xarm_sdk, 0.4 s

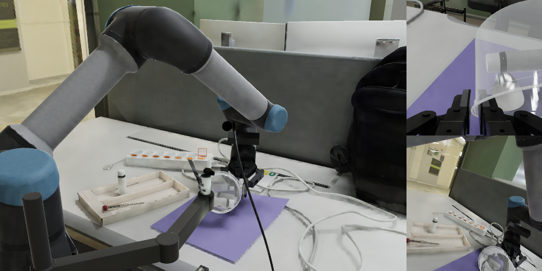R 510 -172 68, -82 -38 -43, -42 91 0, 8. Camera -352 -606 566, 79 51 -33, 54 -84 0
arm.set_servo_cartesian([510.1, -172.5, 68.4, 179.7, -64.5, -154.6])
arm.set_gripper_position(76)

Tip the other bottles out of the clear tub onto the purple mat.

arm.set_servo_cartesian([478.5, -189.4, 68.1, 179.2, -69.8, -154.1])
arm.set_gripper_position(3)
